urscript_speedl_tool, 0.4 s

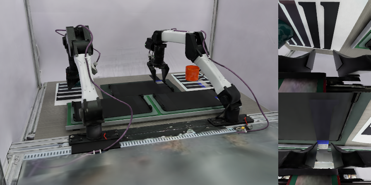R 114 485 1403, -5 99 10, 97 2 26, 51. L -367 483 1311, 1 99 14, 25 13 -96, 64. Camera 565, 0 38 93, 100 0 0

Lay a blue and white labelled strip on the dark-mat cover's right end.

speedl(in_tool([-0.001, 0.000, 0.001, -0.01, 0.01, 0.01]), a=5) # right
rq_move(138) # right
speedl(in_tool([0.000, 0.010, 0.043, -0.10, 0.03, 0.00]), a=5) # left
rq_move(69) # left
